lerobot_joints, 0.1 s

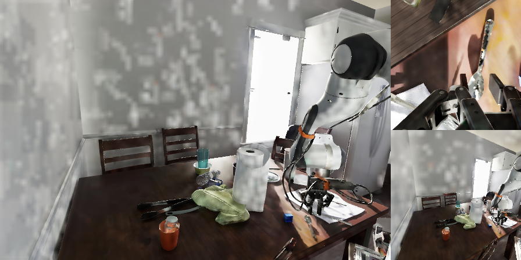R joints -21 15 -33 -148 17 154 -10, 220 -349 70, -7 7 -99, 85 53 -3, 34. Camera 174 570 572, 61 -77 -20, -78 -62 3
{"j1.pos": -21.1, "j2.pos": 14.5, "j3.pos": -32.6, "j4.pos": -148.4, "j5.pos": 17.1, "j6.pos": 154.3, "j7.pos": -10.2, "grip.pos": 38}

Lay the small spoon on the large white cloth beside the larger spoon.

{"j1.pos": -20.5, "j2.pos": 13.0, "j3.pos": -30.8, "j4.pos": -153.3, "j5.pos": 23.1, "j6.pos": 161.8, "j7.pos": -8.0, "grip.pos": 39}
